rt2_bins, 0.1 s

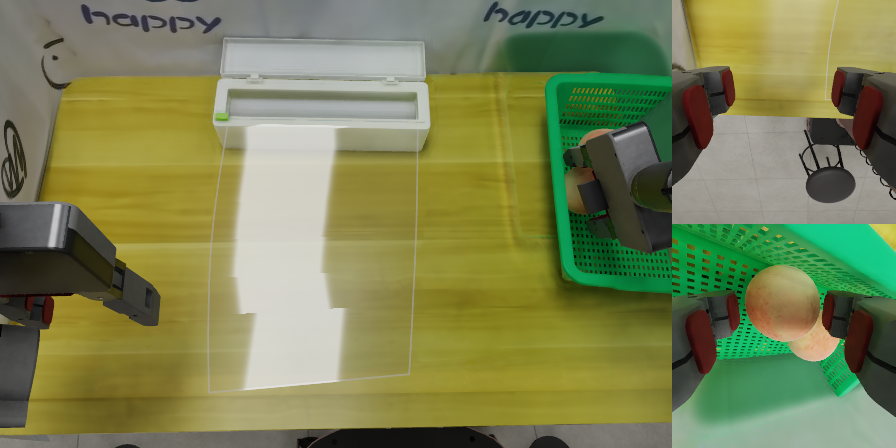R 554 -245 55, 43 -20 -88, 89 29 37, 93. L 339 435 181, 1 3 -100, -2 -100 -3, 106. Camera 171 166 829, 39 -2 -92, -2 -100 1

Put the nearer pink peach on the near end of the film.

0 125 126 125 127 130 126 41 128 128 128 128 128 128 0
